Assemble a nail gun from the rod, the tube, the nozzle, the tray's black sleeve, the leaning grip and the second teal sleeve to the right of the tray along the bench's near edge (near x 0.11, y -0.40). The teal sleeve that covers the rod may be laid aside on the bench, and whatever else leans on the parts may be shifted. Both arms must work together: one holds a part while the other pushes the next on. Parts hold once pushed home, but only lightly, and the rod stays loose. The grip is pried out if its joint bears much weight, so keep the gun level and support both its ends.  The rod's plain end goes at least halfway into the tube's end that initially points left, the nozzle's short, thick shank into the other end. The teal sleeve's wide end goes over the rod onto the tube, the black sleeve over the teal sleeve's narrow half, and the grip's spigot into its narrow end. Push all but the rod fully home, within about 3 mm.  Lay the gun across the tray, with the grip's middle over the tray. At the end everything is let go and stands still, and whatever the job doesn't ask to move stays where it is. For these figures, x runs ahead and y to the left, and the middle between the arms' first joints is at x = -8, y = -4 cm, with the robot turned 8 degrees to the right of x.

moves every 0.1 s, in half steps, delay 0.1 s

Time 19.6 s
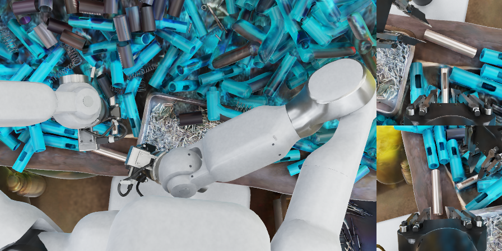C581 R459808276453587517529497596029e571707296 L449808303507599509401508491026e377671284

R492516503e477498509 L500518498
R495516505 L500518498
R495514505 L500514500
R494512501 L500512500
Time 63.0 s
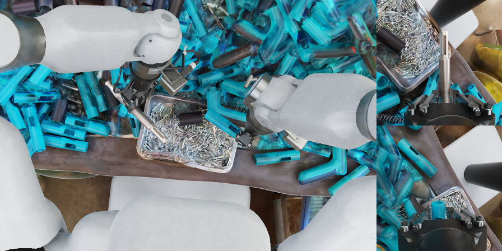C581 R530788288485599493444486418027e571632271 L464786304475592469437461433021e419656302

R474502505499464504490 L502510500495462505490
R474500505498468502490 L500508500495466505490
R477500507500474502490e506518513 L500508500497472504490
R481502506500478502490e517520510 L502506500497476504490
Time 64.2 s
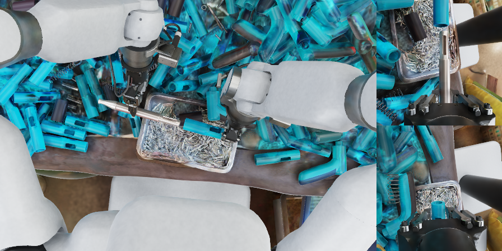C581 R520788289486598486474483405027e572638277 L465789302488588454476452415021e418660303

hold
hold
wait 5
R494496503
R490492503500500496490
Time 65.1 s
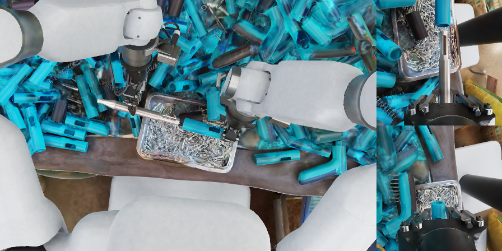C581 R520788290486598486475483405027e572638277 L465789303488588454477452415021e419659303

R483494506
R475496509
R471498510
R471498510498500498490e486510514
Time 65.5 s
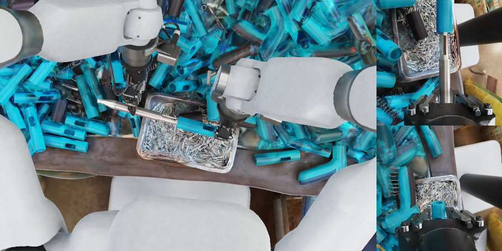C581 R516787290487598486475483405027e568637278 L465789303488588454477452415021e419659303

R479498509
R481496506500500496490
R484496504
R487496506500500496490
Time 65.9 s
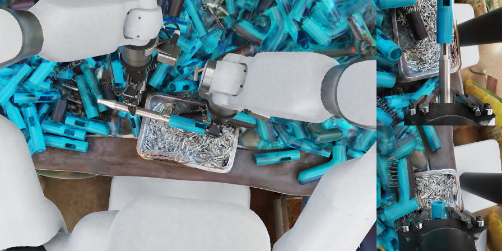C581 R511787292489598485475483405027e565638280 L465789303488588454477452415021e419659303

R491496505
R489496505
R490496503500500498490
R490496503498500496490
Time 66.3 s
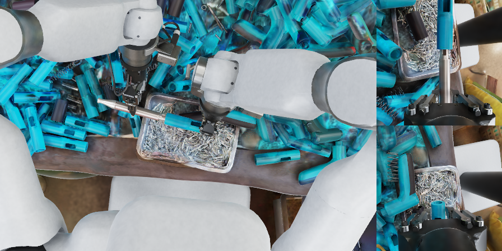C581 R509786292491598485474483405027e562638281 L465789303488588454477452415021e419659303

R492498503
R494498503
hold
hold
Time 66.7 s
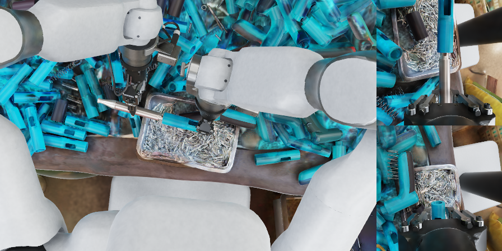C581 R508785293493598484474483405027e560638282 L465789303488588454477452415021e419659303

hold
R496502502500502502490
R490502503502504504490
R490502503
R490500501
R488500501
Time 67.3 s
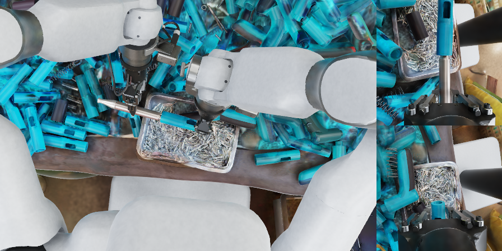C581 R506786293491598485473483405027e560638282 L465789303488588454477452415021e419659303

R490500503
R494500503
R494502503
R494504503e507510505
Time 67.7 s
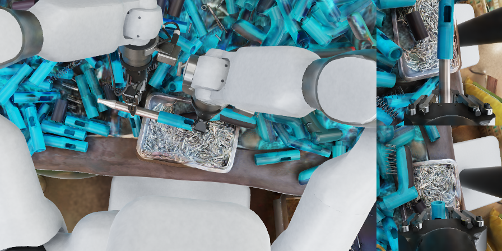C581 R505786293491598485473483405027e559638282 L465789303488588454477452415021e419659303

R496504502e507510507
R498504502
R498506502
R496506500500502504490
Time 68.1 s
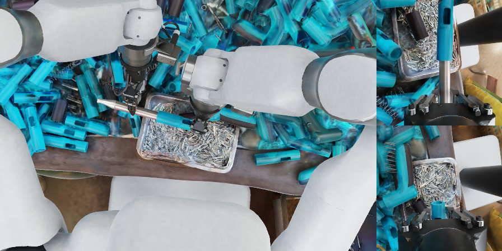C581 R504786294491598485473483405027e560640283 L465789303488588454477452415021e419659303

R496508499501504508490
R500508498503504512490
R500510498503502512490
R502510500501498510490
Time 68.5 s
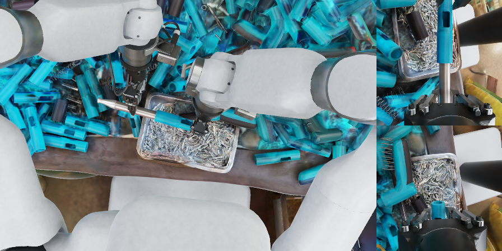C581 R503788294484598487473483405027e564641283 L465789303488588454477452415021e419659303

R502508504501496508490e528518501
R505502505500494500490
R501496506500492496490
R499492506499496492490
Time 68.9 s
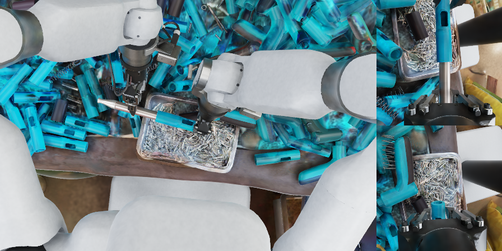C581 R503789294482597487477482404027e567643283 L465789303488588454477452415021e419659303

R500490502497502488490
R494494501499504494490
R490500501502504502490
R492502499
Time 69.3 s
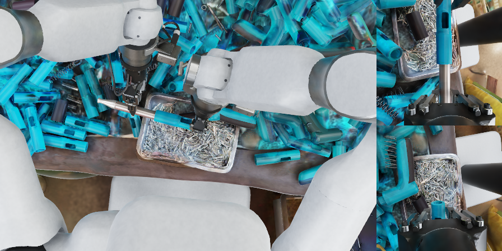C581 R503787294486598486475483405027e563642284 L465789303488588454477452415021e419659303

R492502501
R490502503
R488502503
R488500503
